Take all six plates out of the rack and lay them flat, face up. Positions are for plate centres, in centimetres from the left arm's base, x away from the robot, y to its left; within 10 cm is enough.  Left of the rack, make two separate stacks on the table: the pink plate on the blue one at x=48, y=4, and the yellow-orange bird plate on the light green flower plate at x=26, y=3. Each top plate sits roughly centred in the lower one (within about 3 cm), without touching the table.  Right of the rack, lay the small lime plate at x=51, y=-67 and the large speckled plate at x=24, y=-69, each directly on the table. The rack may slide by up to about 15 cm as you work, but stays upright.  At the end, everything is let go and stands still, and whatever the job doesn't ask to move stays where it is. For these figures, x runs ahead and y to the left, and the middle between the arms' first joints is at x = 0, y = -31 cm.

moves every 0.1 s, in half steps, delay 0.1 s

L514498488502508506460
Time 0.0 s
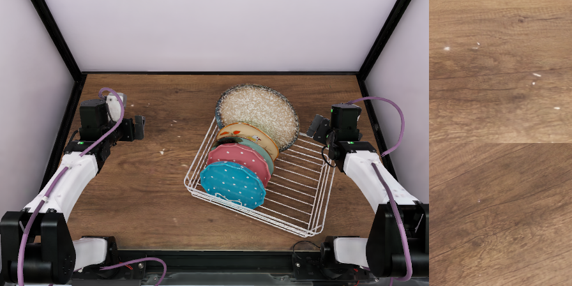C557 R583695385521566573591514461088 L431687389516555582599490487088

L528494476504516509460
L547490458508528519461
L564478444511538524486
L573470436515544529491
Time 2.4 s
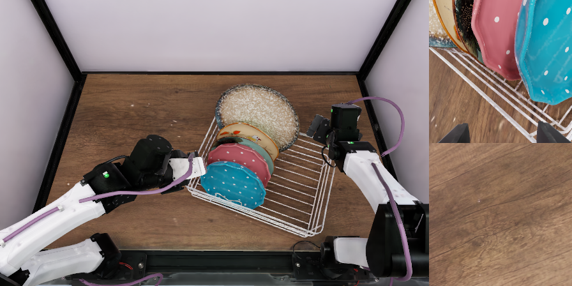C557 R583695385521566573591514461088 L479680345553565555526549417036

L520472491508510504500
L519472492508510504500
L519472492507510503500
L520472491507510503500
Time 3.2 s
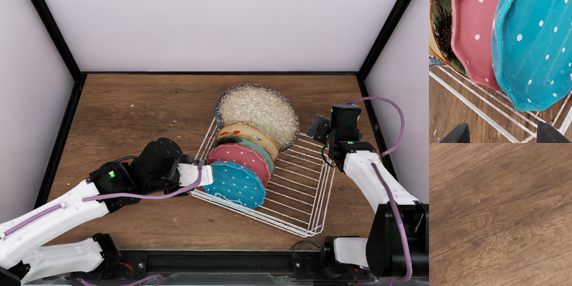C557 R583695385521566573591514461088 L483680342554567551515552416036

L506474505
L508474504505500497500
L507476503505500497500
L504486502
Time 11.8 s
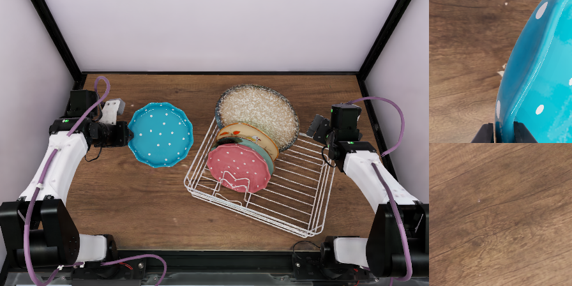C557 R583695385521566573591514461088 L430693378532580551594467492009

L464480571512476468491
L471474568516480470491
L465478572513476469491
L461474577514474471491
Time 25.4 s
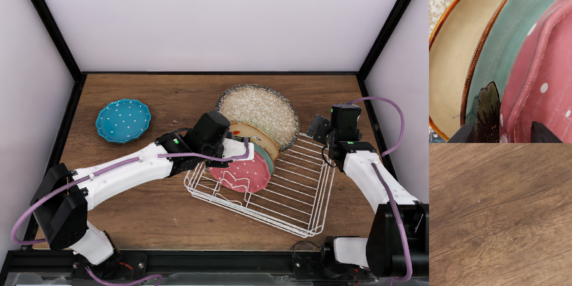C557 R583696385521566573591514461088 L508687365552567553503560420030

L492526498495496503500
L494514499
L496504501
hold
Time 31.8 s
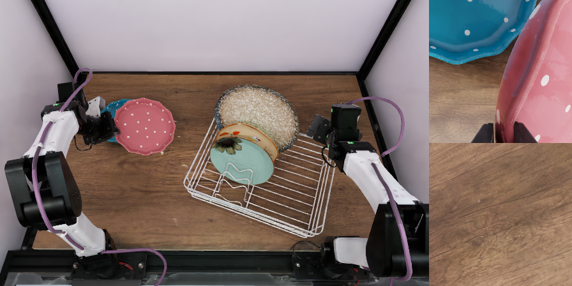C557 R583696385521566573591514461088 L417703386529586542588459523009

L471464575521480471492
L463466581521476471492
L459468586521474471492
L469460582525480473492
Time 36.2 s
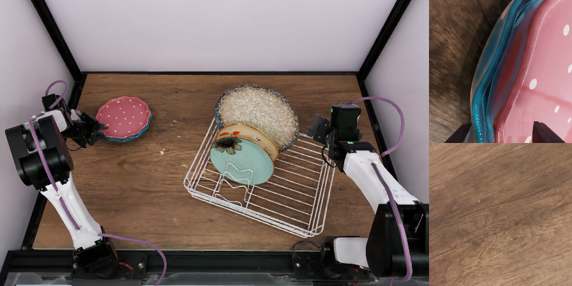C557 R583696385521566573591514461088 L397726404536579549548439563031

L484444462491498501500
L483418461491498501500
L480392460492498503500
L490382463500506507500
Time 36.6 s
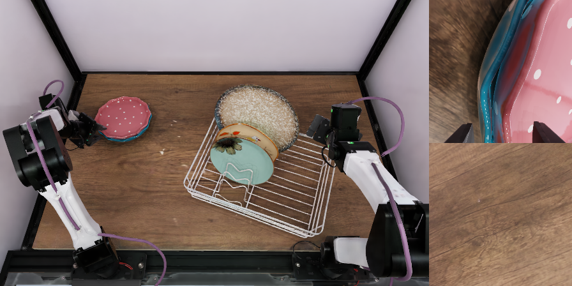C557 R583696385521566573591514461088 L396723402537580547548440564031

L504388463506516508500
L527406455510528510500
L541420450512536514500
L554426451516542516500
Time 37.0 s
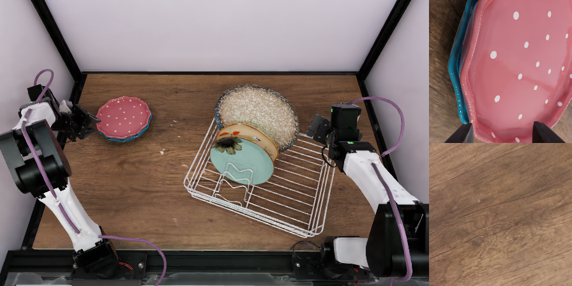C557 R583696385521566573591514461088 L396712401538578549555438556031

L567428449517546518500
L579438446517548518500
L590452444514548517500
L592460443514548517500
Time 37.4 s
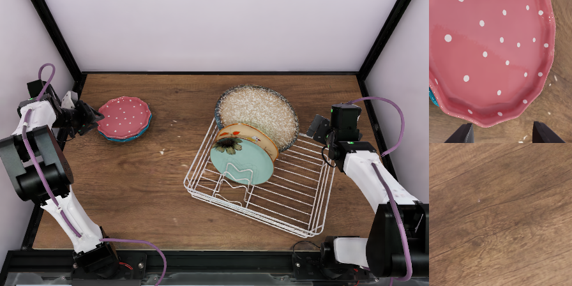C557 R583696385521566573591514461088 L403703399542575551570437534031

L589462442516546516500
L587462443517546518500
L587464446520546518500
L586464449521548520500
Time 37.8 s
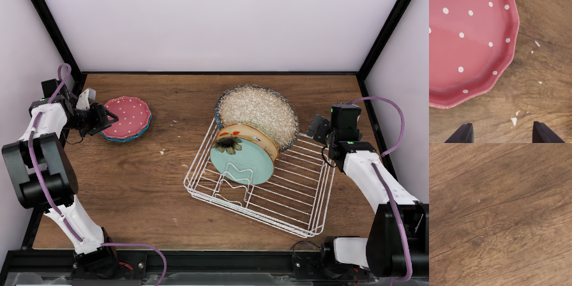C557 R583696385521566573591514461088 L417699395550572548580441507031

L586466451521548520500
L583466451521546520500
L583468451521546520500
L582470449522546519500
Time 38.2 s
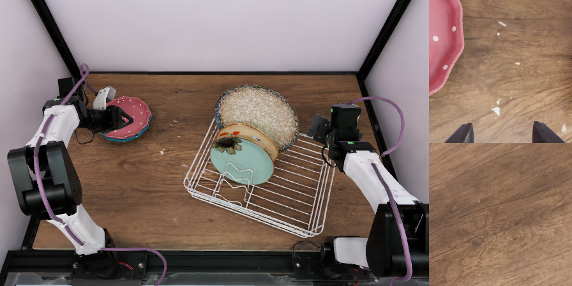C557 R583696385521566573591514461088 L429696392555571545583447483031

L580470450522546519500
L578472452522544519500
L577472450521544520500
L577472450522544521500
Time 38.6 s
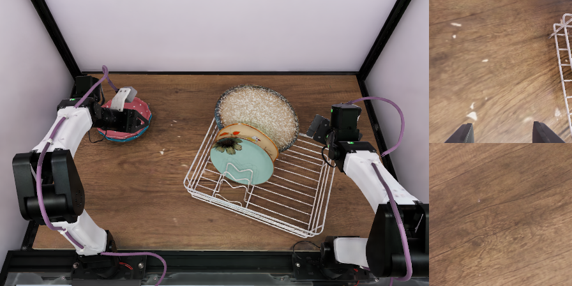C557 R583696385521566573591514461088 L442693389560569540579457457031

L574474449522544521500
L571474452523542523500
L566476455524542525500
L564474459526540524500
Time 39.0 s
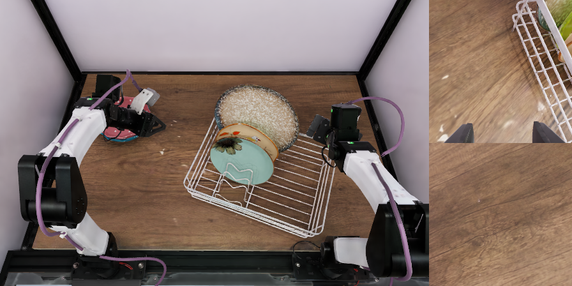C557 R583696385521566573591514461088 L456691385566568533567467433031

L562470463527540525500
L560464467530538526500
L560460471532538526500
L557464471531538527500
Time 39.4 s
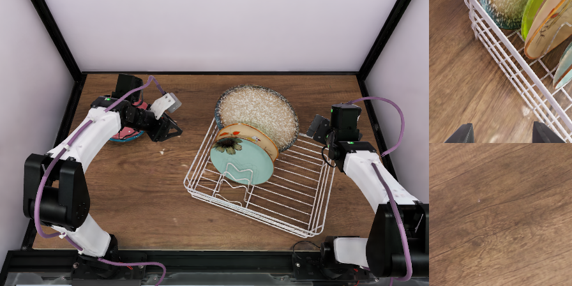C557 R583696385521566573591514461088 L469689381568568526551481416031

L555468470528538527500
L555474470526538528500
L555484470523538530500
L528500474514524527500
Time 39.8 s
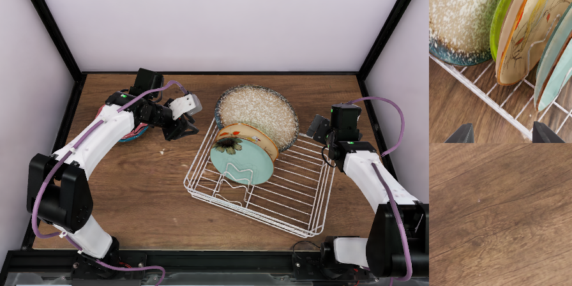C557 R583696385521566573591514461088 L482683378570568522530500405031

L522502475511522527500
L513500477510518525500
L517494479511518524500
L510498479507512522500
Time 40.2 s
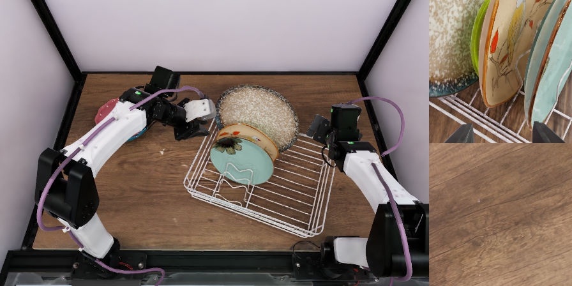C557 R583696385521566573591514461088 L490682376569570518515510402031

L503500476505510521500
L498500482503506522500
L499498484505506521500
L499500481504506519500
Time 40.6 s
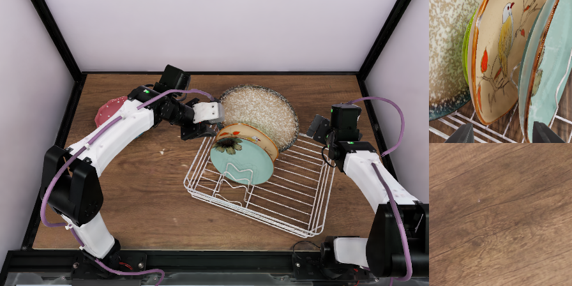C557 R583696385521566573591514461088 L495682375568571516506516402031

L494502480501506519500
L492500484501504519500
L493498486502504518500
L490500482501502519500
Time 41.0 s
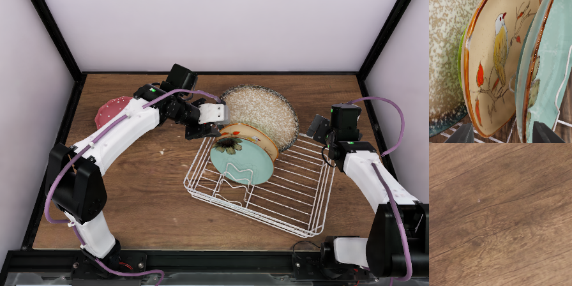C557 R583696385521566573591514461088 L498681374568572514500520402031

L486500483500500517500
L481502486497496517500
L477502487497494517500
L475502488496494515500
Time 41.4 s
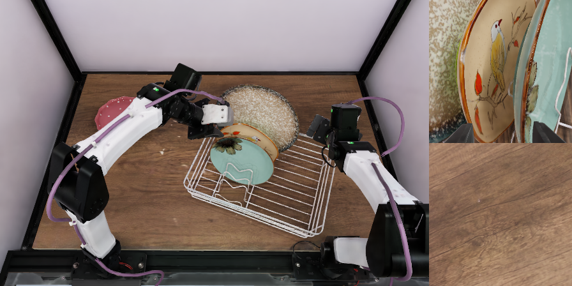C557 R583696385521566573591514461088 L500681374568572513496521402031

L475502488496494515500
L477502487497494514500
L478502489497494514500
L482502488495496511500
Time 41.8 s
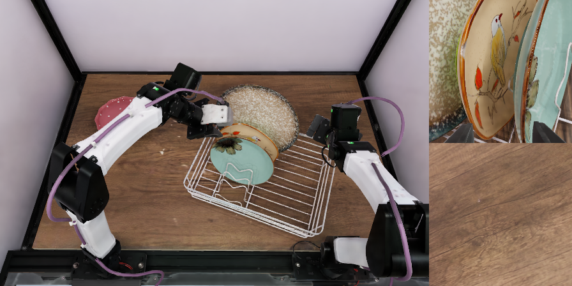C557 R583696385521566573591514461088 L498682374565575514497521402031

L487498487497498507500
L492494491
L495496493
L499492496
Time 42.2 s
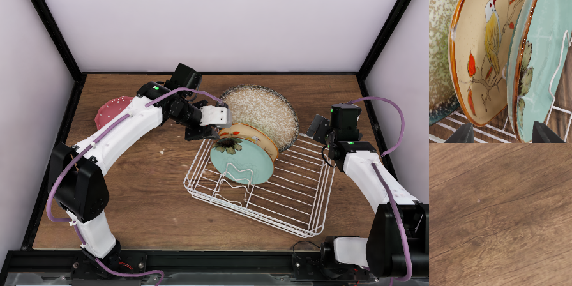C557 R583696385521566573591514461088 L497682373561578514497519402031

L501492497
L501492497
L501492497
L502494499
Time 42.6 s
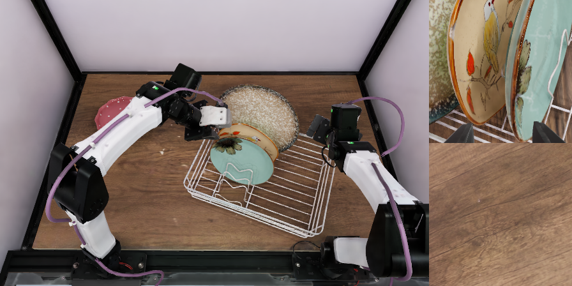C557 R583696385521566573591514461088 L497682372561578514497519402031

hold
L503504501
L503506501
L503506501
L503506501
L503506501
L502506499
L502506499
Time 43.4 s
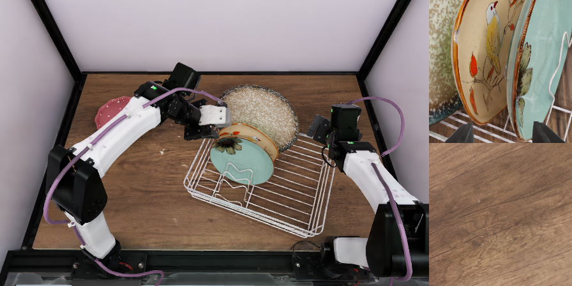C557 R583696385521566573591514461088 L497681372562577515498521402031

L501506497
L501504497
L501504497
hold
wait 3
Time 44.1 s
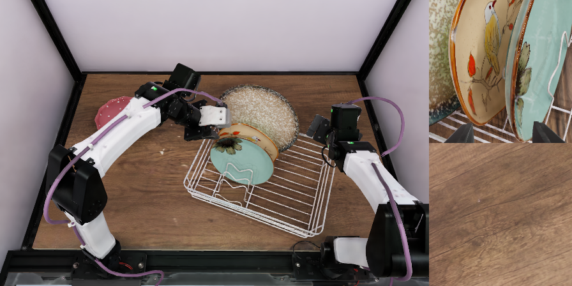C557 R583696385521566573591514461088 L497681372562577514497520402031

L506508498
L512514497
L518524495502500499500
L524530496
L521528503
L521520510503494498500
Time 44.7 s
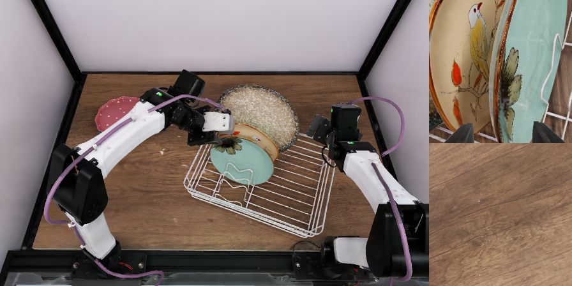C557 R583696385521566573591514461088 L499685370563577512494520402031

L516514516503492498500
L514518517502492499500
L511522517501492502500
L512526518501492502500
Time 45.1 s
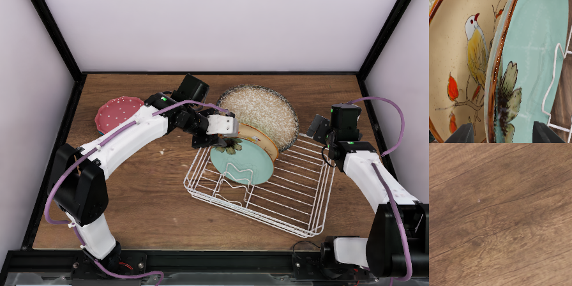C557 R583696385521566573591514461088 L502686370565575513494522403031

L511532517498492504500
L510536518498492504500
L505532518496492505500
L505530518499490506500
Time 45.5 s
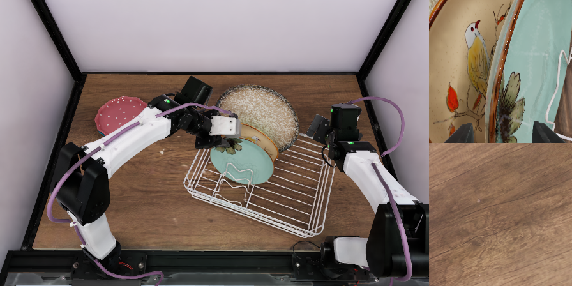C557 R583696385521566573591514461088 L505688370565574513494523403031

L507528517499490506500
L506526515499492506500
L501524516497492507500
L497524517497490507500
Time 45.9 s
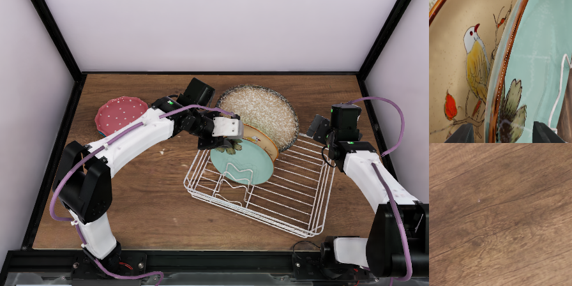C557 R583696385521566573591514461088 L506689370566574513494523403031

L494520516497490507500
L494516516499490506500
L494516516499490506500
L496514515499492506500
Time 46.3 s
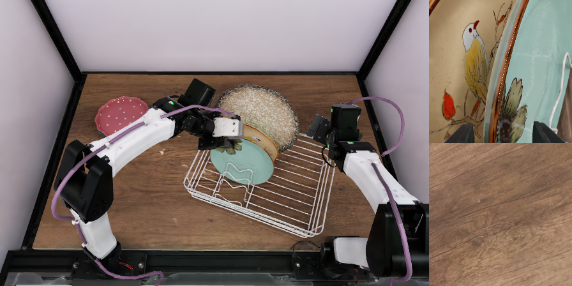C557 R583696385521566573591514461088 L506691371565575514495522403031

L498510511499494503500
L497504507
L499496506
L499494503
